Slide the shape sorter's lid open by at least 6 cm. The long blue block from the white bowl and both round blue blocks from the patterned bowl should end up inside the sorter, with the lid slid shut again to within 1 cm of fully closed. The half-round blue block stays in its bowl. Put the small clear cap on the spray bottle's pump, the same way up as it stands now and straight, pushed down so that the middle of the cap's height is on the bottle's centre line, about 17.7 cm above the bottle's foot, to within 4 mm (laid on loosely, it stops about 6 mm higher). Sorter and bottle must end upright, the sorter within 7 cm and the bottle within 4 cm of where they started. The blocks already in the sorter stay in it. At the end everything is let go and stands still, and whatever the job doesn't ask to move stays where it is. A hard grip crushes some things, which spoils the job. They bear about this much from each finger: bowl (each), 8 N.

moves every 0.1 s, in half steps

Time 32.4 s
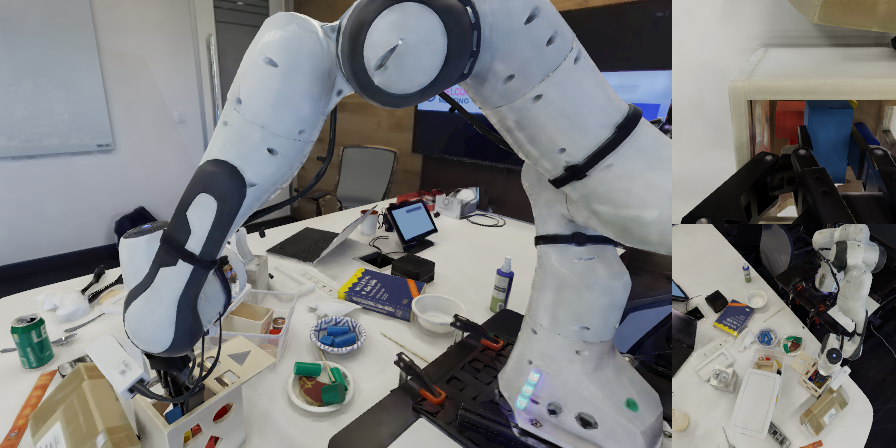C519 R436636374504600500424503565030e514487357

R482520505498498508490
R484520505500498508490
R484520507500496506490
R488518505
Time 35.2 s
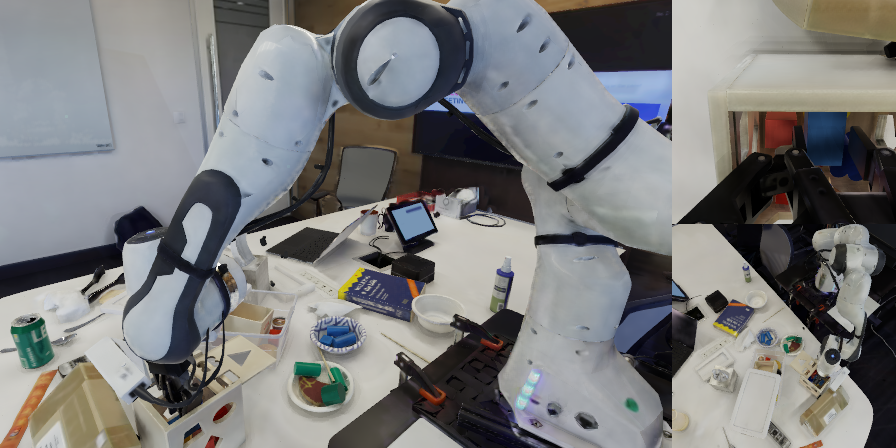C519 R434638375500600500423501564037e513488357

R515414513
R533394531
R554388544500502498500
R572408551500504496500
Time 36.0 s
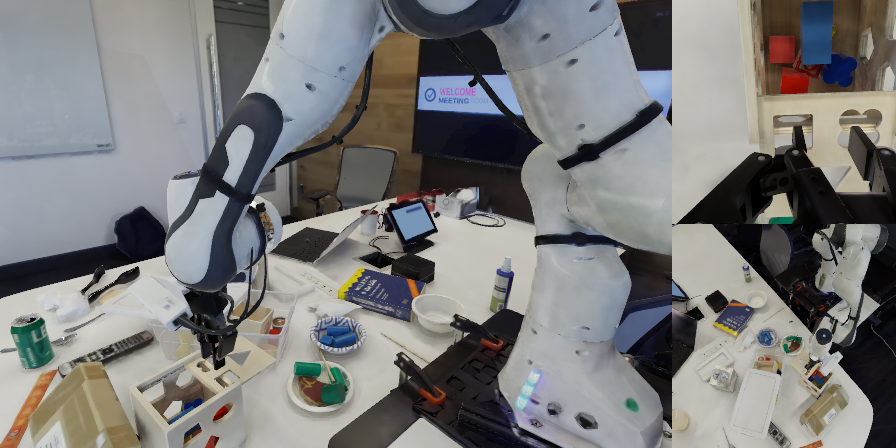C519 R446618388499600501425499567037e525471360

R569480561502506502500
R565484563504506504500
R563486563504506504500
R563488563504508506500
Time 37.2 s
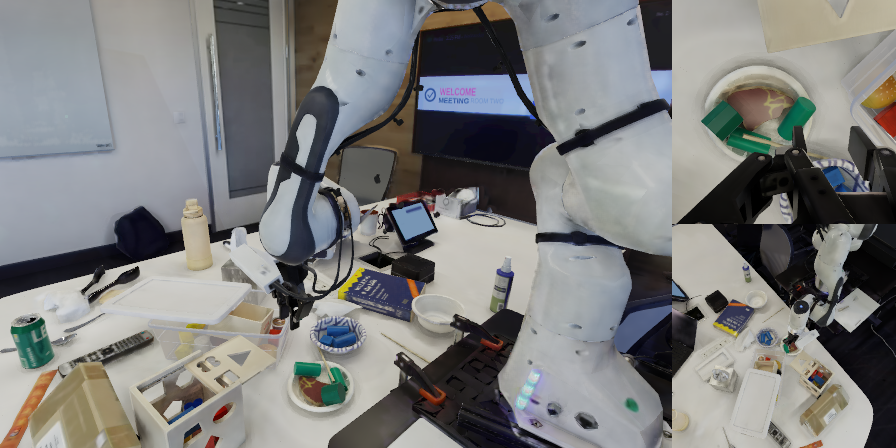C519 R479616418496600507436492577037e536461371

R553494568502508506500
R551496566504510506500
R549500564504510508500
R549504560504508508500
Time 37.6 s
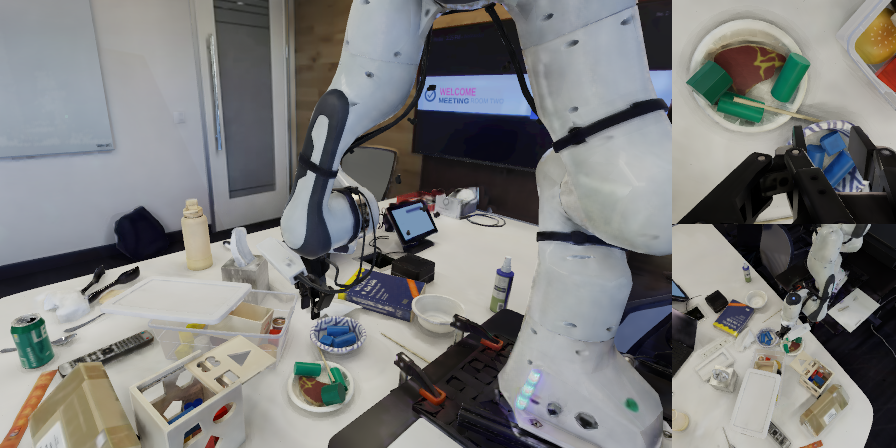C519 R489617428495599510441489580037e538460377

R547508560502508506500
R547512562502508506500
R545516564502508506500
R543526564502506506500
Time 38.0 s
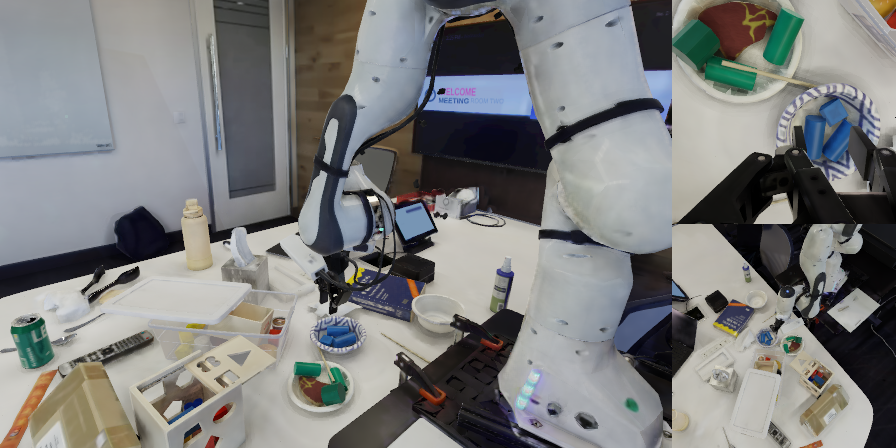C519 R499618437493599512445487582037e540461384

R541536564504506506500
R522532547502504504500
R516544539502504504500
R505548534
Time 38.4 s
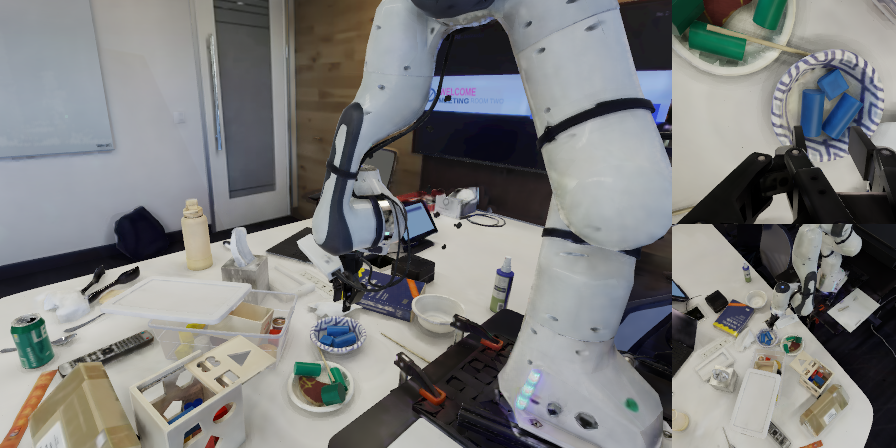C519 R507622443492599513447485584037e542463392

R503552532502502504500
R497544528
R489544524
R481542523
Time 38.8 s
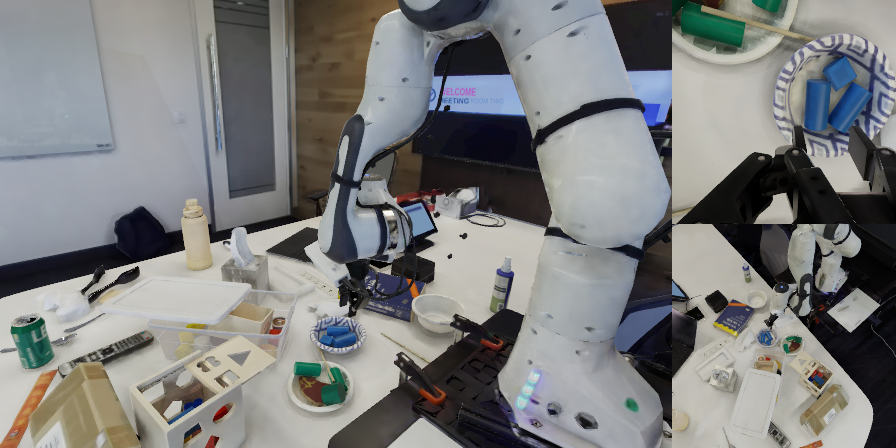C519 R510626445493599514448484584037e542466397

R477542521500502502500
R477540521
R479540521
R479538521
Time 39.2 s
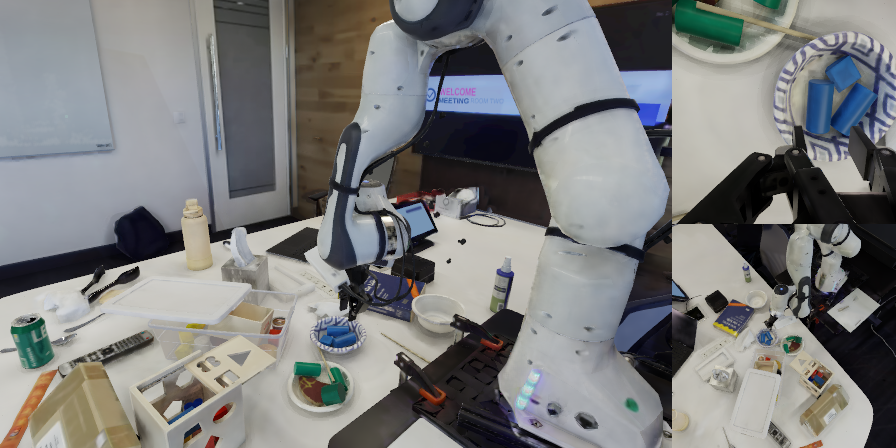C519 R510629445493599514448484584037e540468399

R479538521
R479536519
R479530519
R477526517
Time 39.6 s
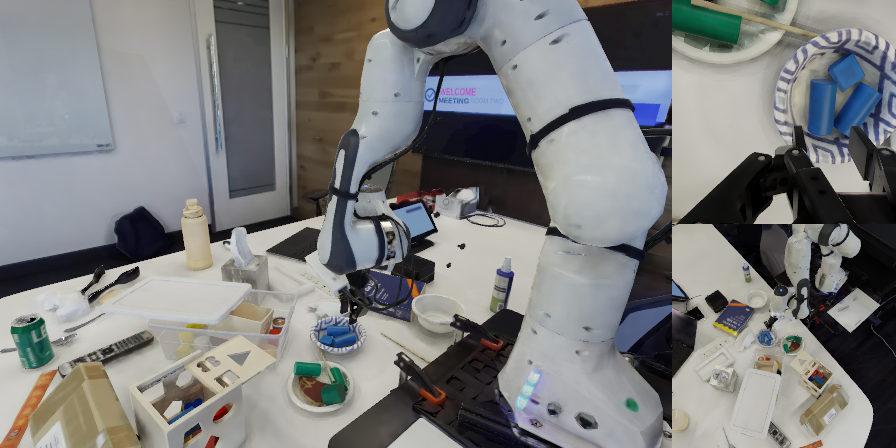C519 R511632446493599514449484585037e539470401

R477520517
R477518515
R477516515
R477518515
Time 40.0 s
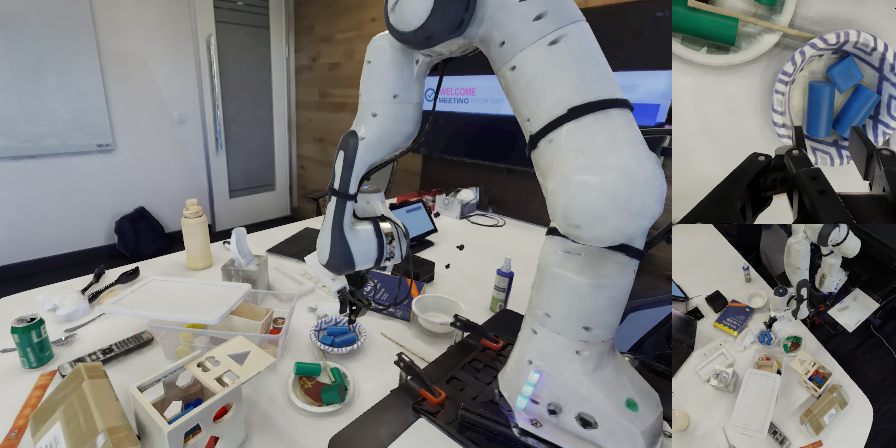C519 R510633446493599514449484585037e539471402

R481516513
R488514511
R494508506
R498504500
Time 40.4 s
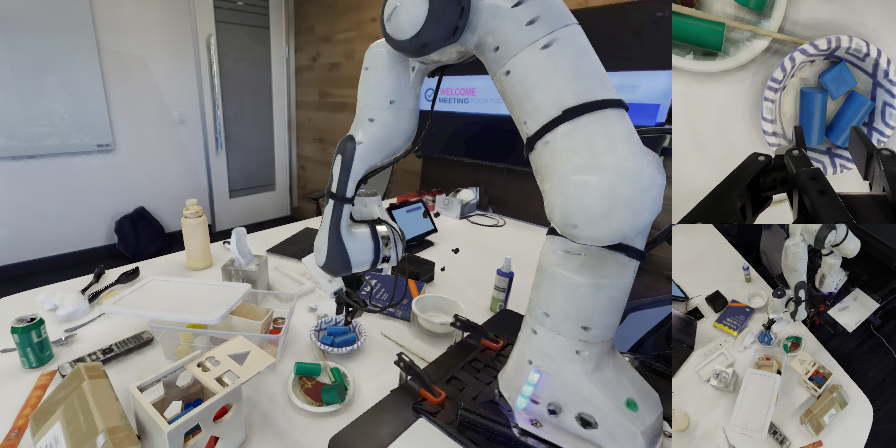C519 R508635448492599514449484585037e539473404

hold
R500496496
R500494498
R502494498
R502494498
R502494498
R502494498
R502494498
R502494498
R500520502500502502506
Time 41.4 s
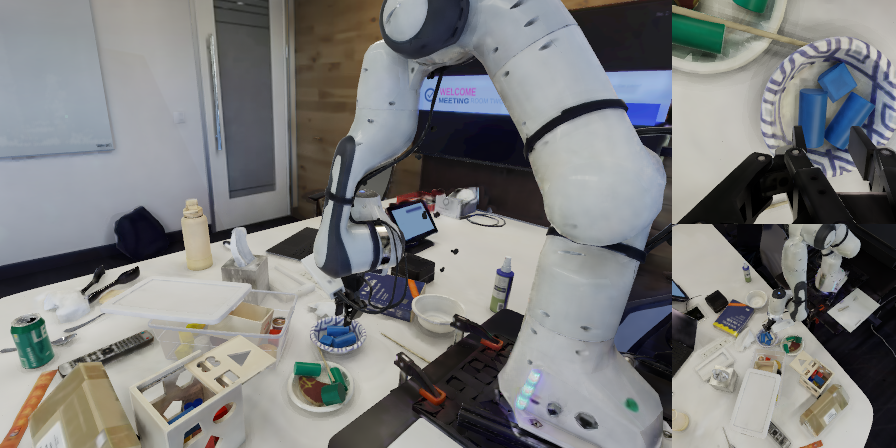C519 R507635448492599514449484584038e538474405

R496544508500502502506
R495566512
R493582514
R491578514
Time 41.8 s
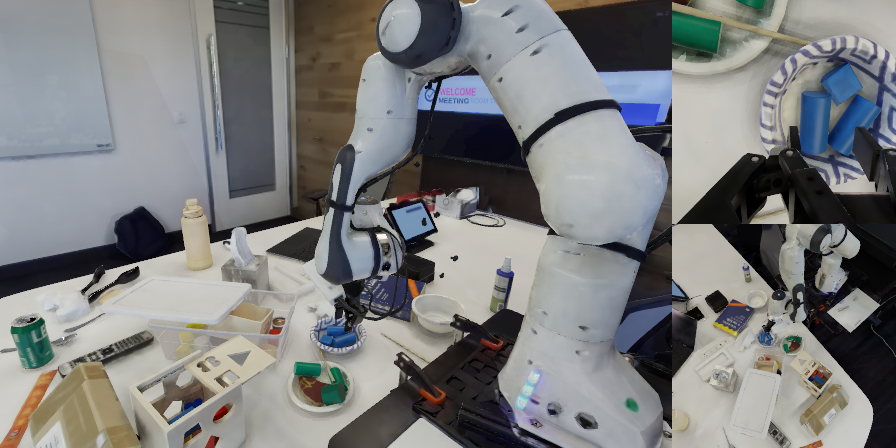C519 R508640449491599514449483584044e537478408

R489574514
R487566513
R487558513
R488550511
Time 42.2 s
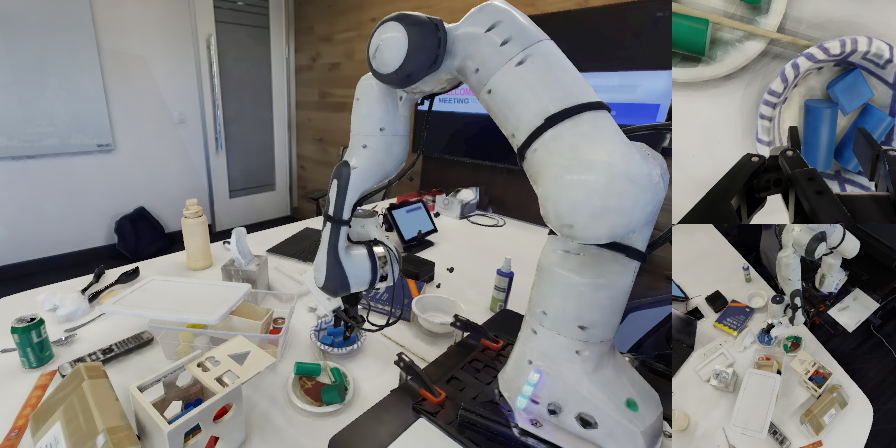C519 R507647450492599514449483584044e535485412

R490546510
R492542508
R492540508
R492540506
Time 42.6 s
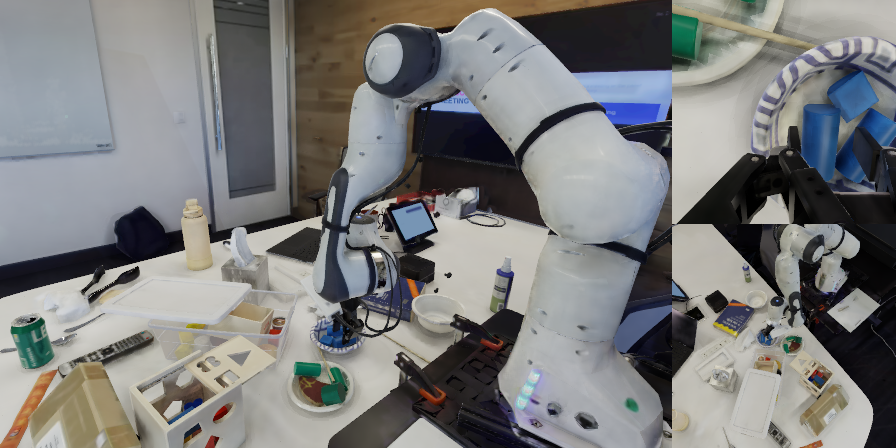C519 R507651451492599514449483584044e534488413

R492538506
R494534504
R494528502
R496524502
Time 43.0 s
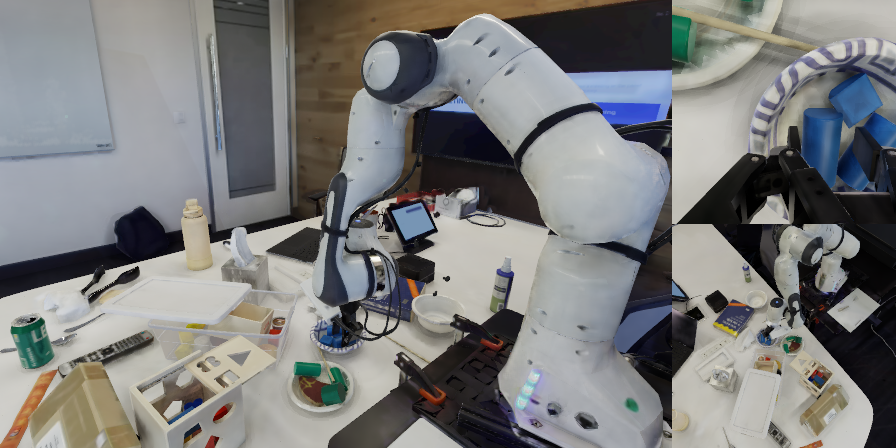C519 R506653451491599514449483584044e534490414

R496520502
R496518502
R496518502
R498518502
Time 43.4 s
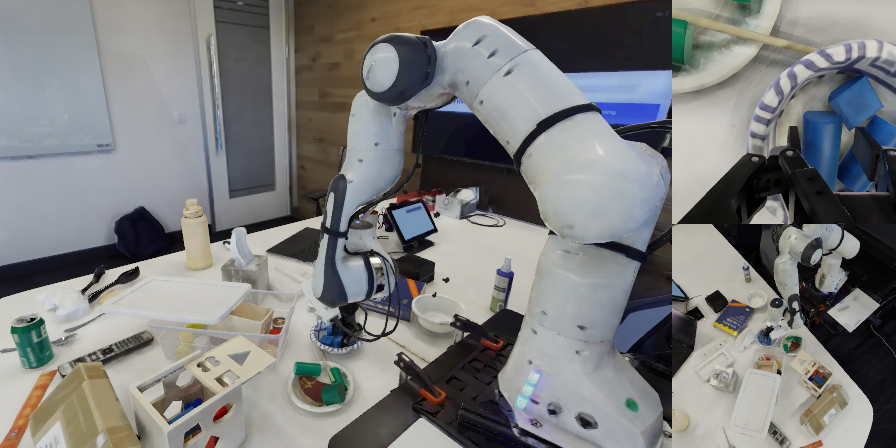C519 R506654452491599514449483585044e534491415

R498514500
R500508500
hold
hold
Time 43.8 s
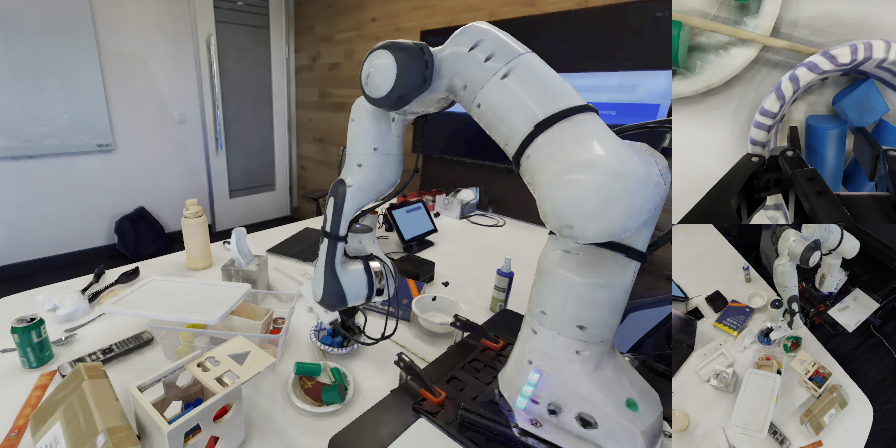C519 R506656452491599514450483585044e533493416

R498496500
R500496500
R500496500
R502496498
R502496498
R502496498
R502496498
R502496498
R502496498500500498460
R502496498500500498460
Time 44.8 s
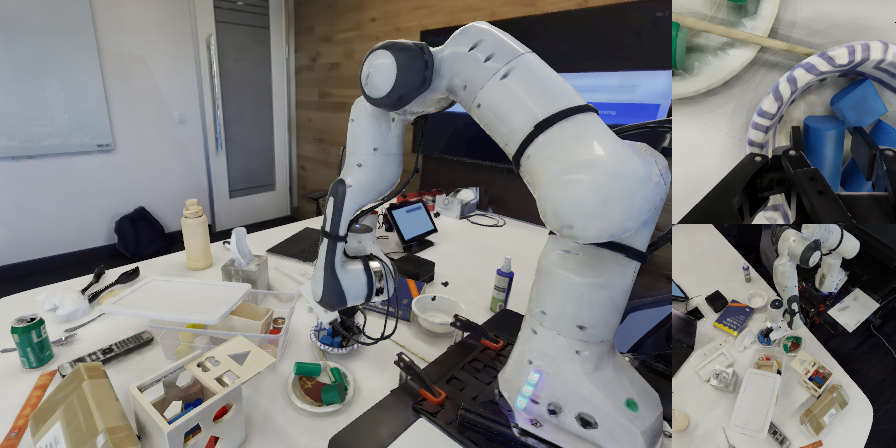C519 R506656452491599514450483585036e533493416

R502496498500500498460
R502496498500500498469
R502496498500500498471
R502496500500500498471
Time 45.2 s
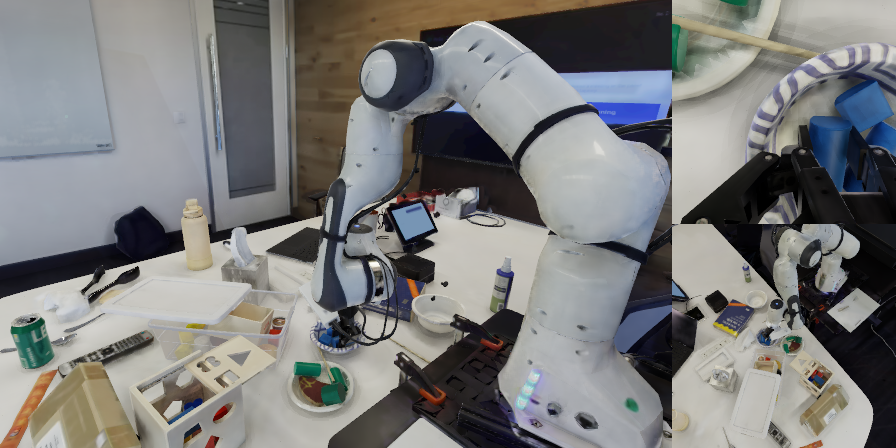C519 R505655452491599515450483585030e533493415

R504496500500500498471
R504498500
R504498498
R504500498
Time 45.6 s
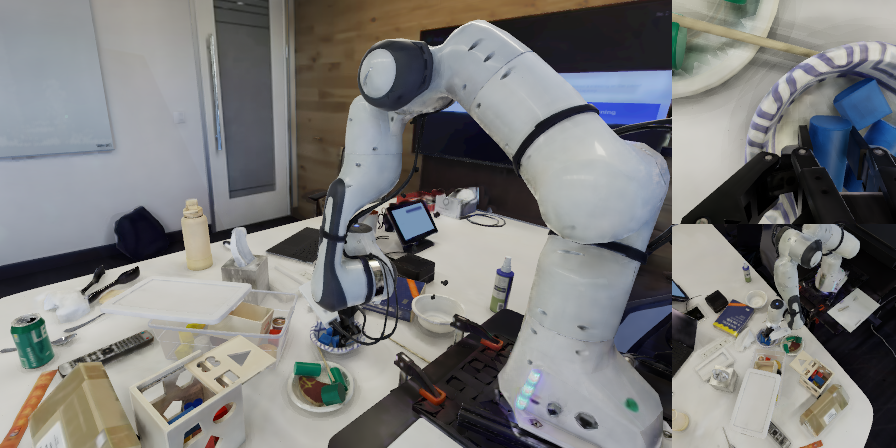C519 R505655452491598515449483584030e533492415

hold
R502456498
R500410498
R492372490496496498490
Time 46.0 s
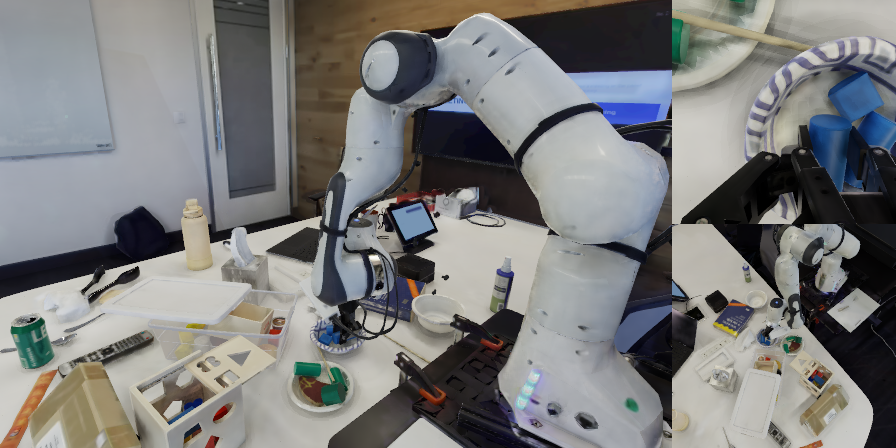C519 R506650452492599515450483585030e533488412

R485348479494494496490
R470346455490490496490
R459354436490490494490
R453384426490490494490
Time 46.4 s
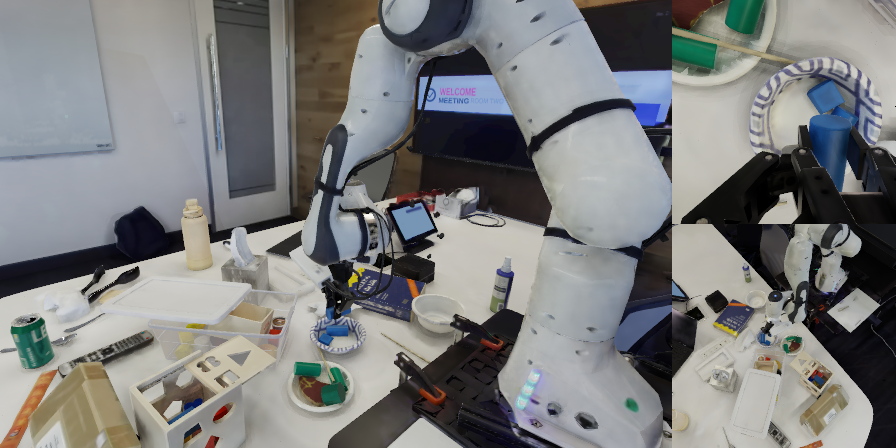C519 R500629447494599510446489583029e537470397

R453412424490490494490
R453438428492490494490
R455456438494490494490
R454466446494490492490
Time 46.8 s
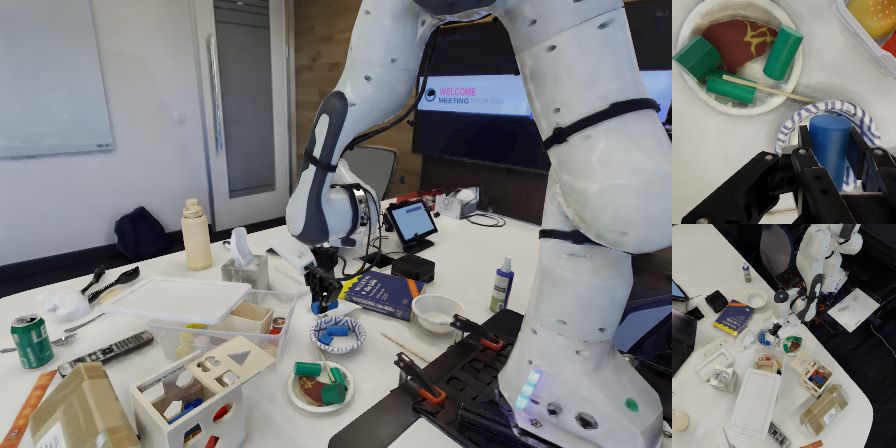C519 R493619436496600504443494582029e539462385

R450472448494490492490
R444476450494490492490
R436478451496488494490
R432482453496488494490
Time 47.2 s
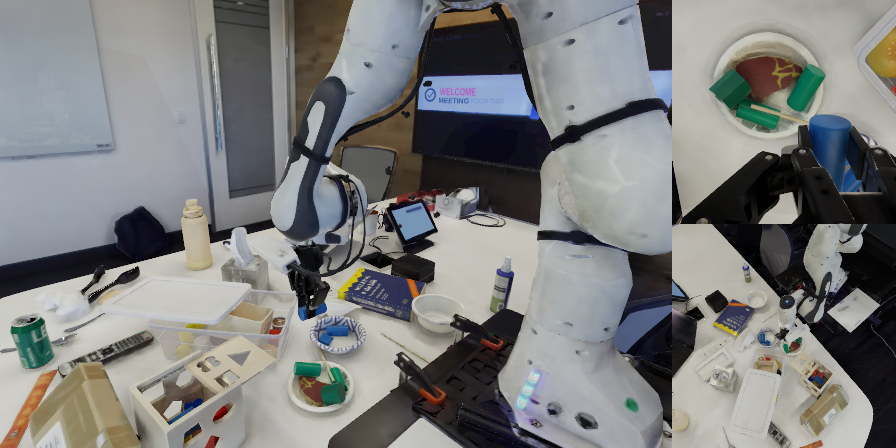C519 R485615423500600498439502579029e540460378

R430486453496488494490
R428490453496488492490
R426494453496488492490
R424498453496488492490
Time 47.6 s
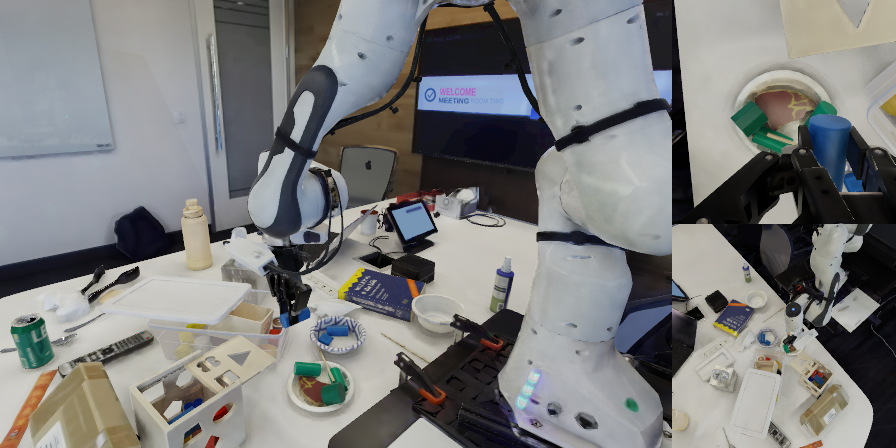C519 R478612413504600494435507576029e539459374

R424504453496490492490
R422512453496490492490
R420518453496488492490
R420522453498488492490
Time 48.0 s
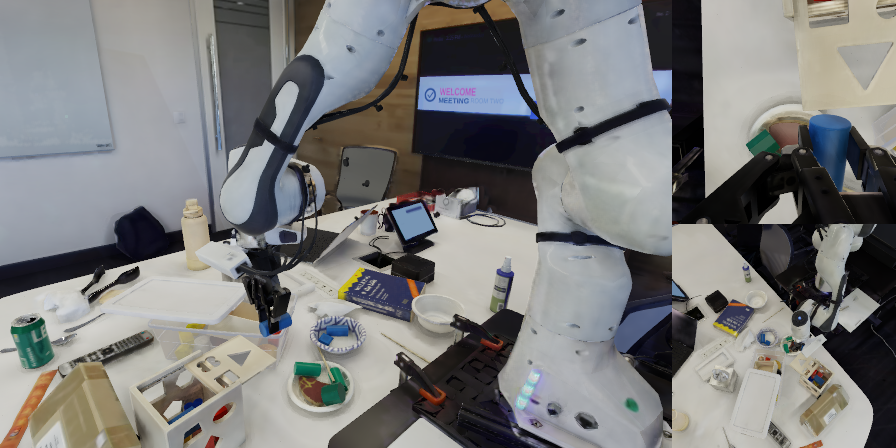C519 R469610401508599489432514572029e536461371

R418524451498488492490
R418524451498488492490
R416524450498490492490
R416524452498490492490
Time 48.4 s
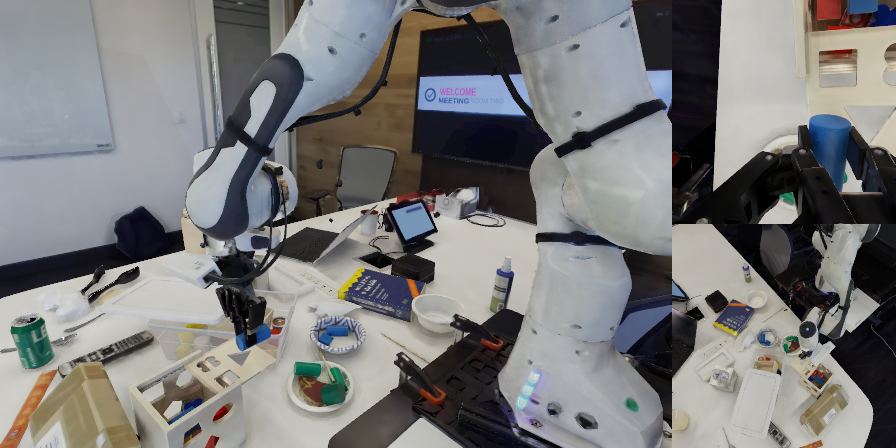C519 R460610391512598486429519568029e532464368

R414524452498490492490
R414526450498490492490
R414528450500490492490
R433528471500492494490
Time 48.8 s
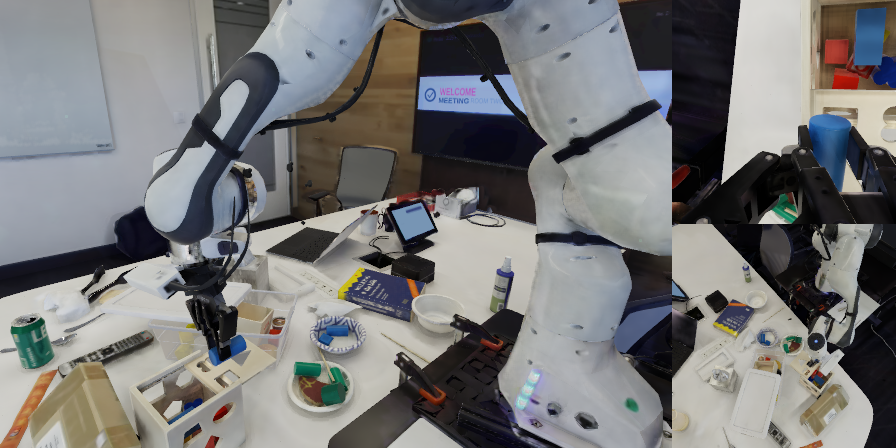C519 R451609380517597483428524565029e528468366

R437530475502494496490
R441530478502494496490
R441528476502494496490
R449526484
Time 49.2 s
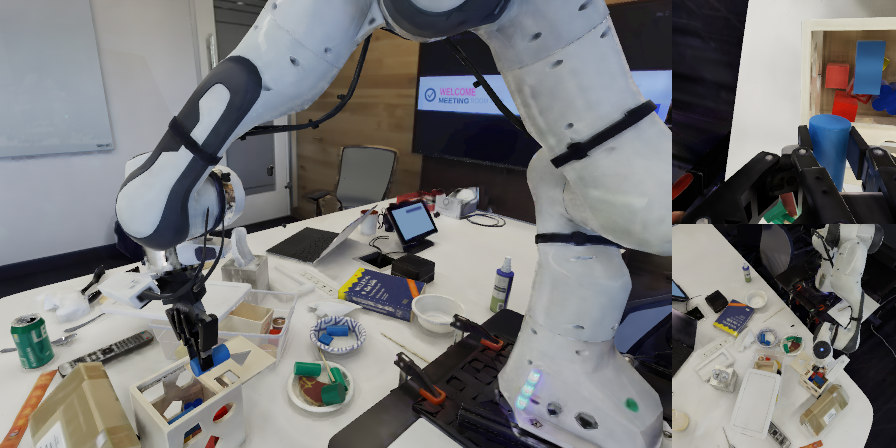C519 R446610375519597483427526563029e524471364

R453526488
R458526492
R460526494
R462526494
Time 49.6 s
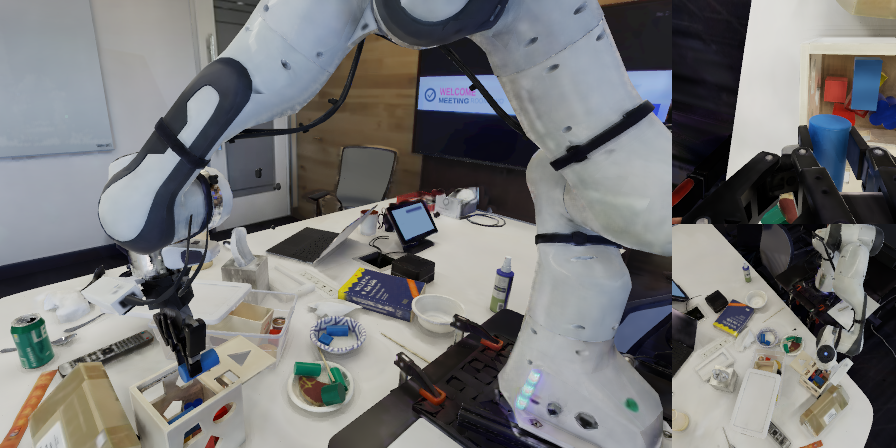C519 R442610372519597483427526563029e523473363

R464526494502498500490
R464526496
R466526495
R466526495502496500490
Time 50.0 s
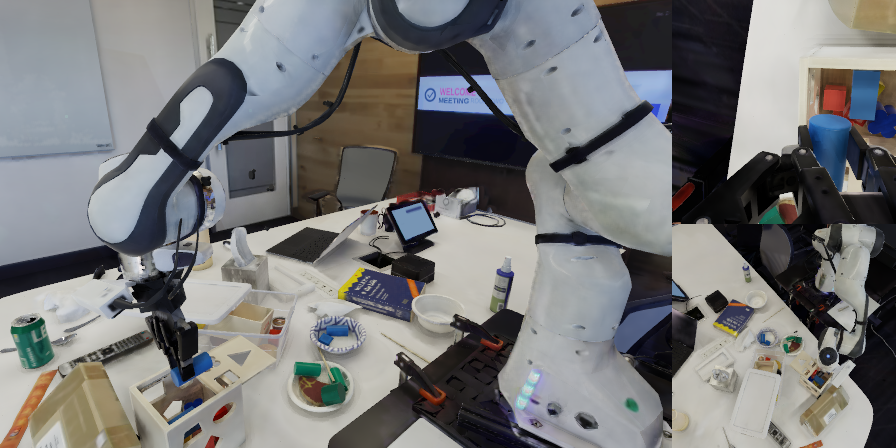C519 R440610370520596482427526563029e522474363

R470526499
R474526503
R476528507
R478526509
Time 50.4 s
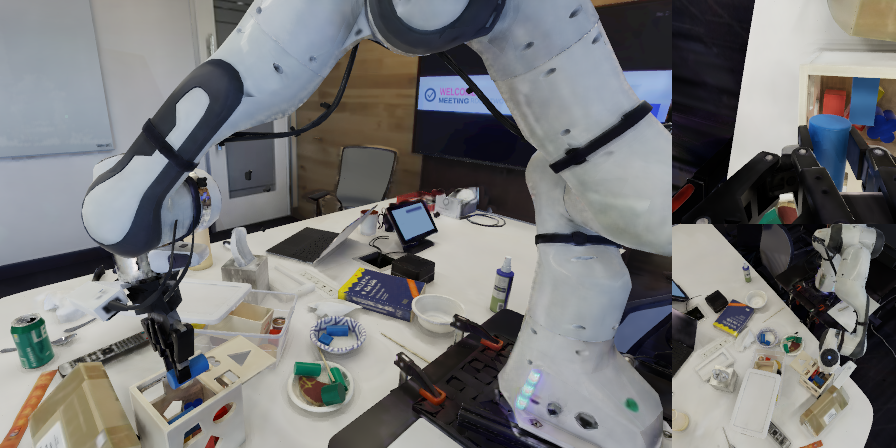C519 R439610368520596482426527562029e521475363

R478526509
R478526509
R480524507
R486518507
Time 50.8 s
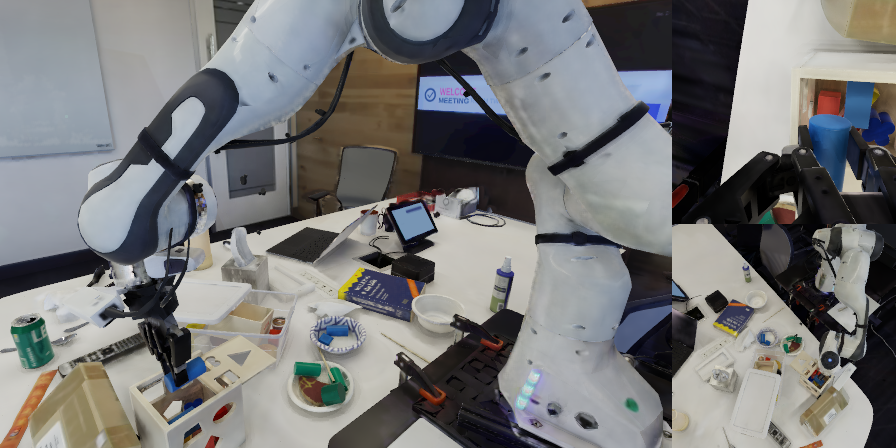C519 R438612369520597484426526562029e520477363

R490510504
R494500504
R498496502
R502494498
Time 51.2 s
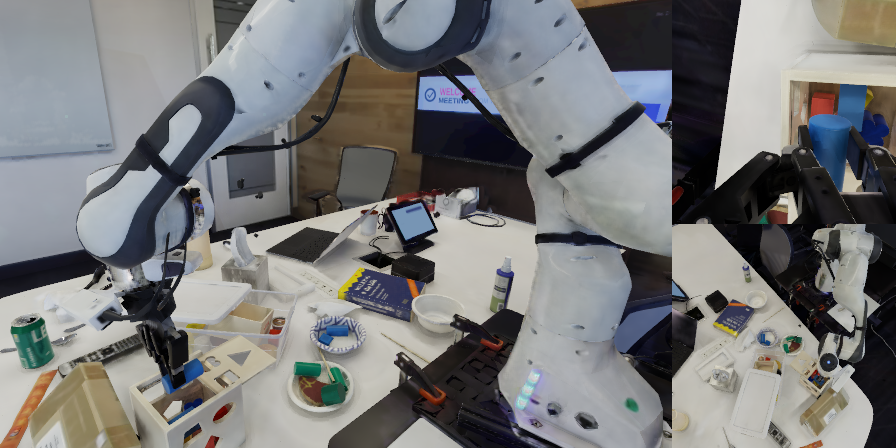C519 R436614370520597484426526562029e518479363

R504494498
R506496498
R506496498
R506496500
R506496500
R506496500
R506496500
R506520500
R506544500
R504566500
R498584502
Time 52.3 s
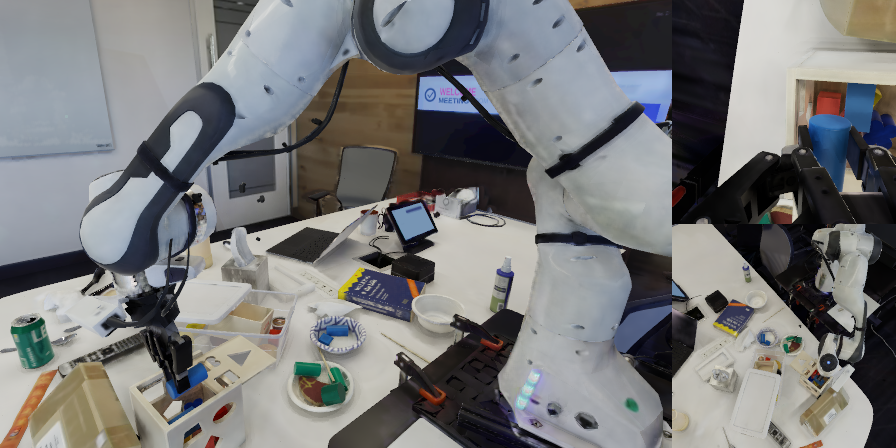C519 R438617369522596484426527562029e518480363

R490574502
R486572503
R482566503
R478560501
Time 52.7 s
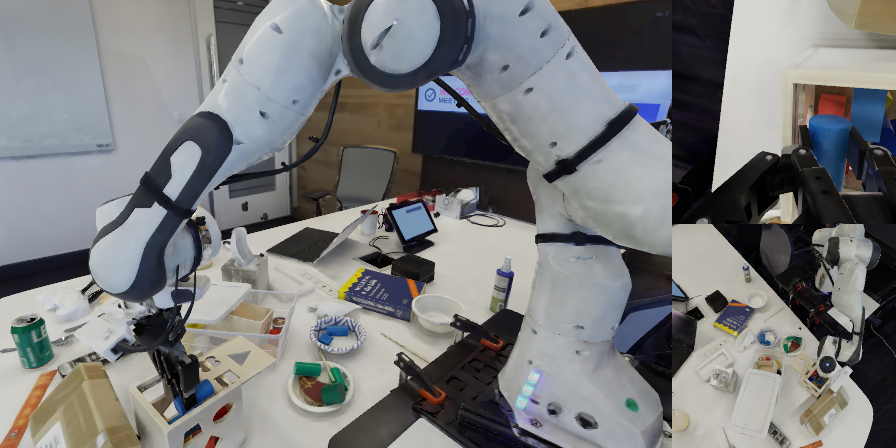C519 R440625370522596485426527562029e515484363

R476548501
R474544501
R474542501496500504490
R474540501496500504490
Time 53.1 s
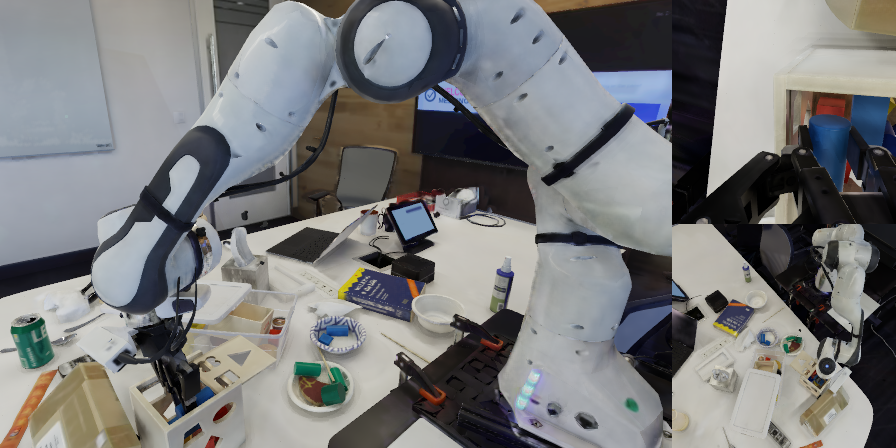C519 R440629370523596485426527562029e514487364

R476540501496500506490
R476540501496500506490
R476540499496500506490
R476540499496500506490
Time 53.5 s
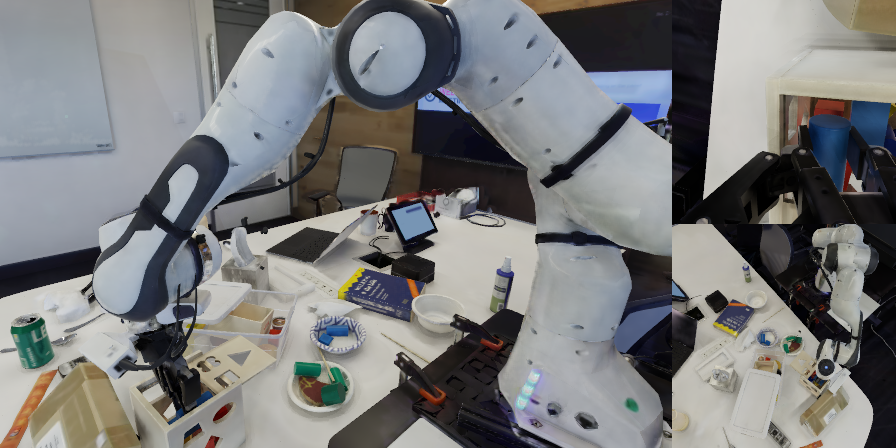C519 R440632370523596485426527562029e513489364

R476536499496500506490
R476532499496500506490
R478526499496500506490
R478522501496500506490
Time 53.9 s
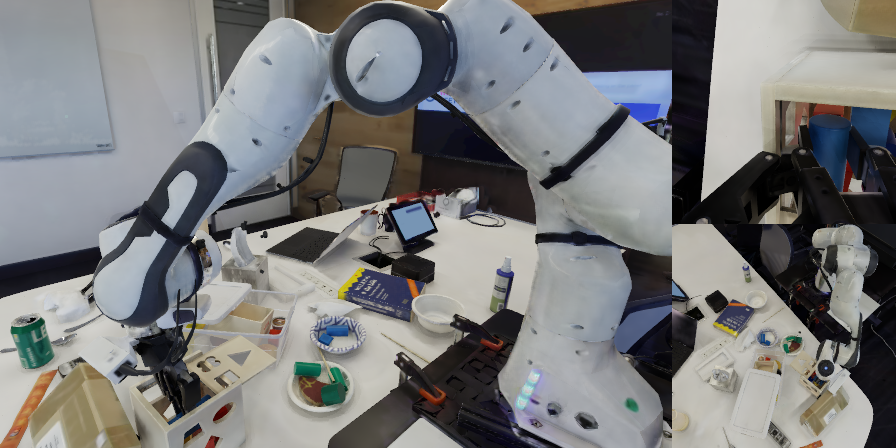C519 R440634370523596485427527562029e512490364

R478520501496500506490
R478520501496500506490
R482520501
R488516501
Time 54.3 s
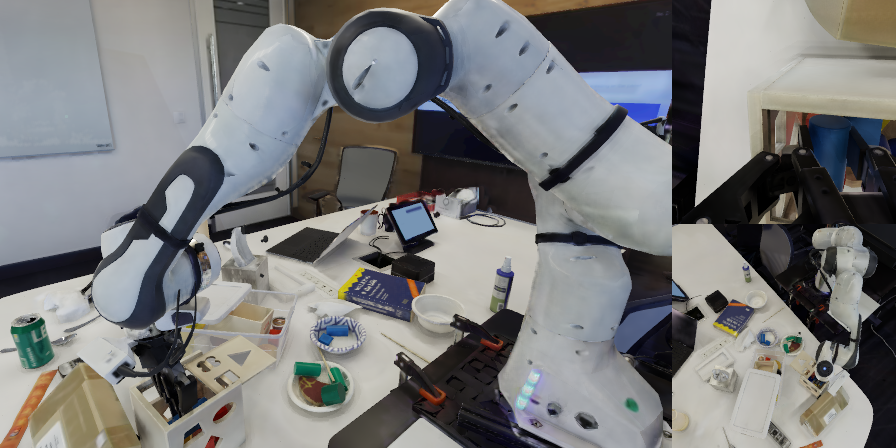C519 R438636370521596483426527562029e511492364

R492510500
R496502498
hold
R500494498
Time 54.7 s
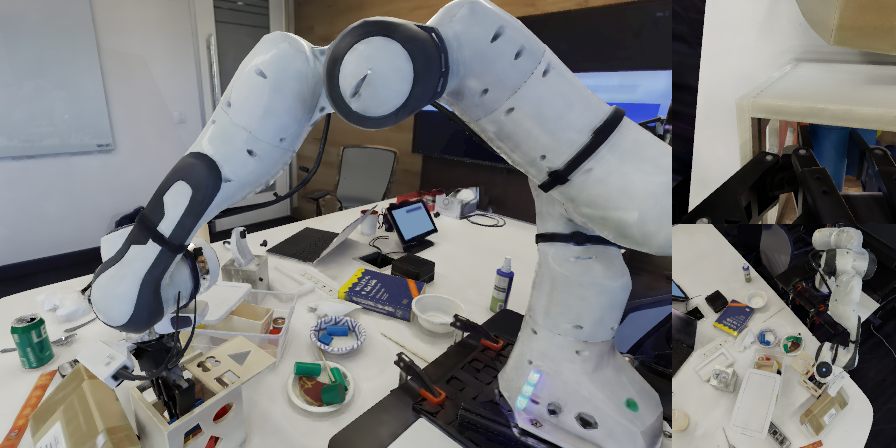C519 R436637370520596483426526562029e511493364

R502496500
R504496500
R506496500
R506496500
R506496500
R506496500
R506496500
R506496500500500498514
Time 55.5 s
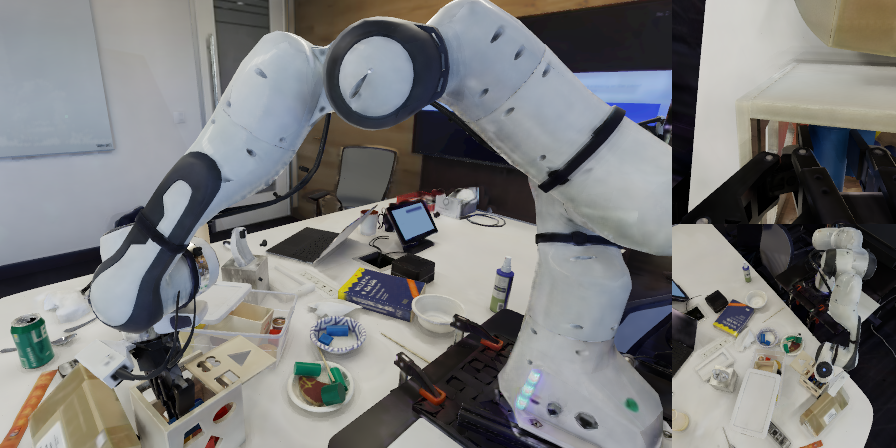C519 R436637370520597483426526562029e511493364

R506496500500500498509
R506496500500500498509
R506496500
R506496500
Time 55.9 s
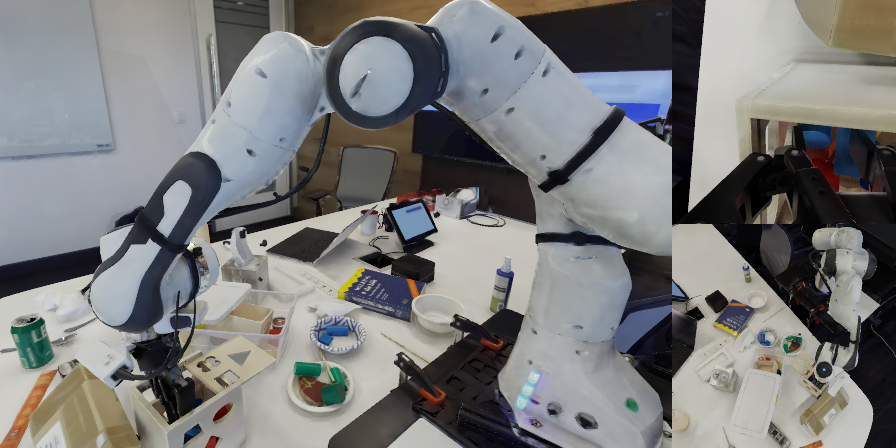C519 R436637370520597483426526562038e511493364

R506496500
R504496500
R504496500
hold
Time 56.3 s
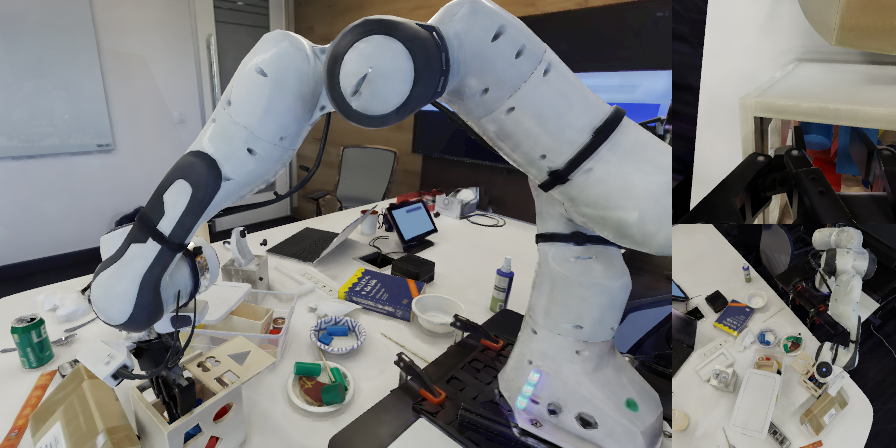C519 R437637370520596483426527562038e511493364

hold
hold
R502458504
R504414506
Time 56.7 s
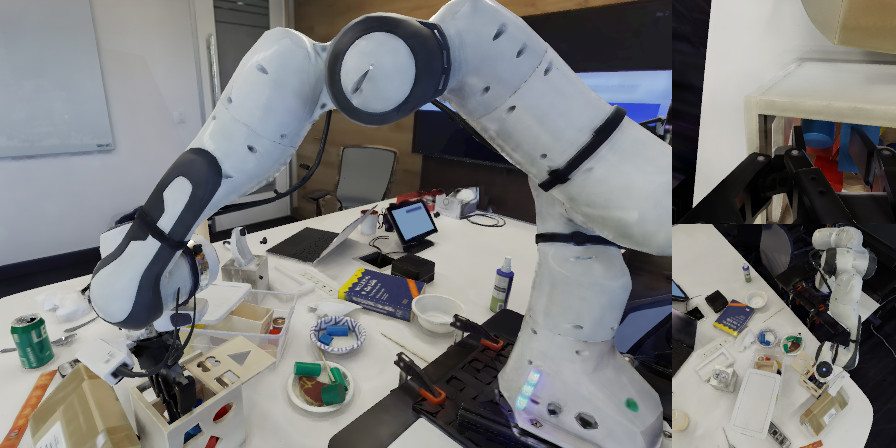C519 R437636369521596483426527562038e511493364

R519390527502502502500
R536382545
R555408560506506504500
R565436567508508506500
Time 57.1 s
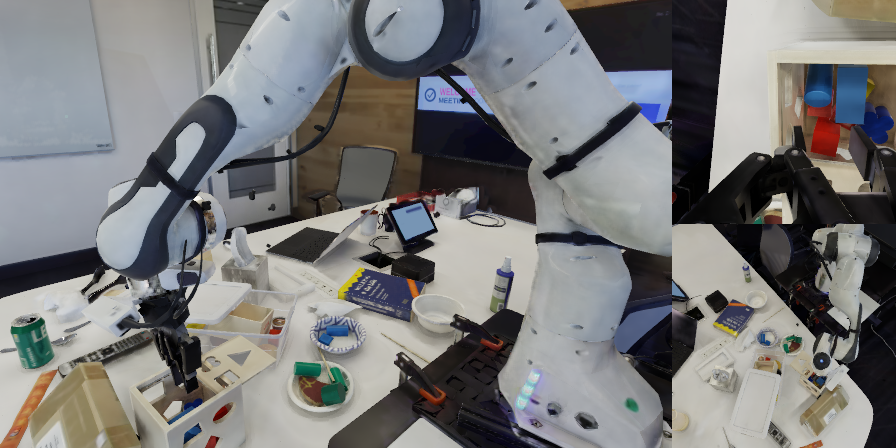C519 R440619375519597482428526564038e518480365

R569466569508512506500
R565482571510512510500
R559494574513514511500
R555498574513516513500
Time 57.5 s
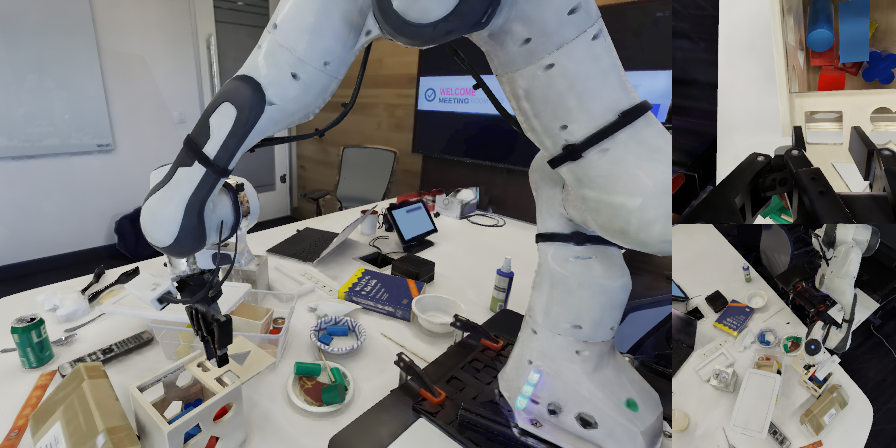C519 R451615386516597484433523570038e524472367

R551498574513516515500
R549496574515518515500
R549494572515520515500
R547494572515522515500
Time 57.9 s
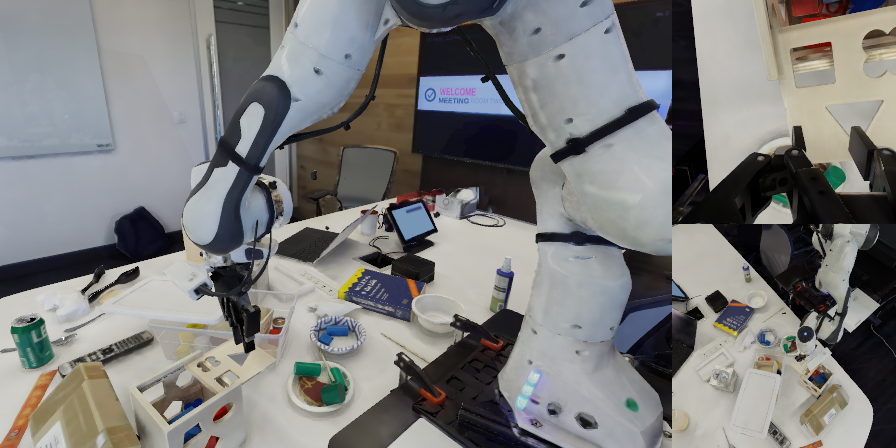C519 R460616397511599489438515577038e528467369

R545492570515524515500
R545492572515526515500
R543492572517526515500
R543492574517526515500
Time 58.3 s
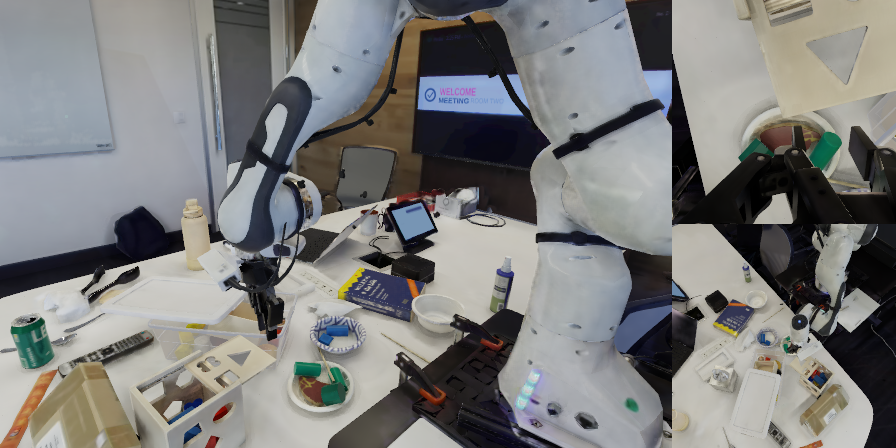C519 R469616408506600495446508584038e532464371

R541492574519528515500
R541490574519528515500
R541490576519528513500
R539488576519528513500
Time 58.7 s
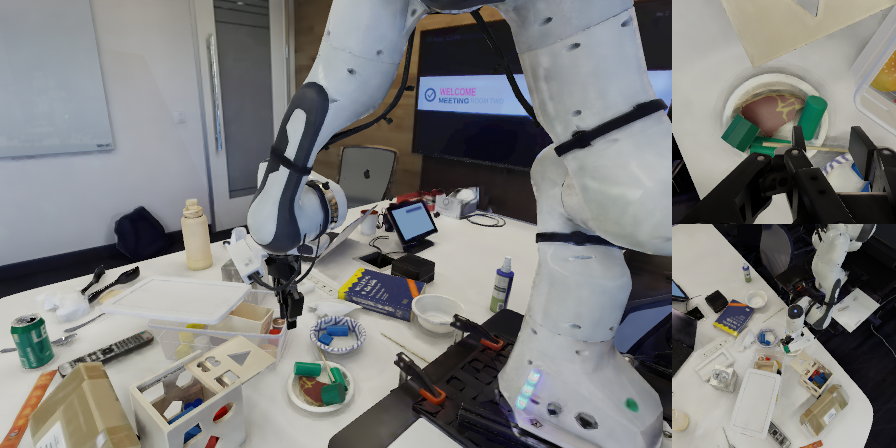C519 R477616417502600501456500590038e534462372

R539488578519526513500
R537488578521526513500
R539488578521526513500
R537488578520526511500
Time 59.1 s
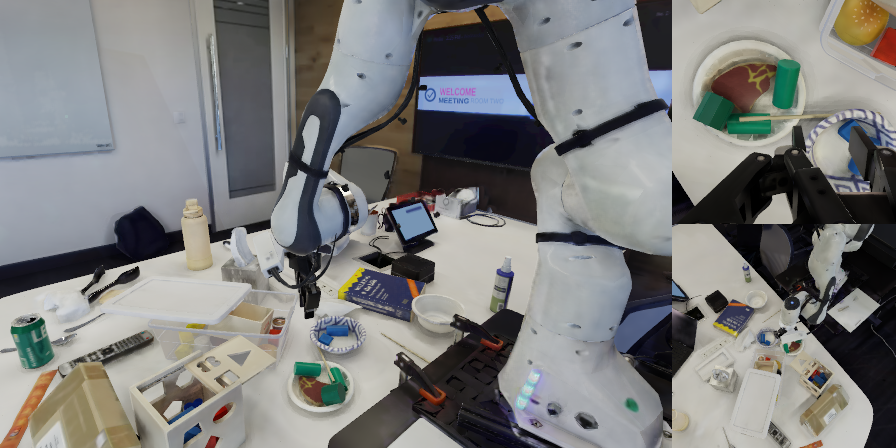C519 R487616429499600510469491595038e536462373

R537490580520526511500
R536490583520526511500
R536494585520524509500
R536500587520524509500
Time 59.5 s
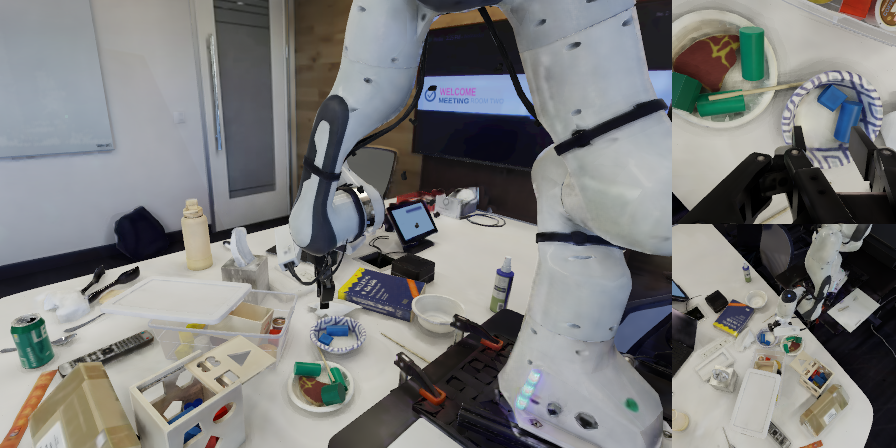C519 R496616439498599517481483597038e536462375

R536512589520522507500
R536522591522522505500
R532540585522520505500
R525554579522520505500
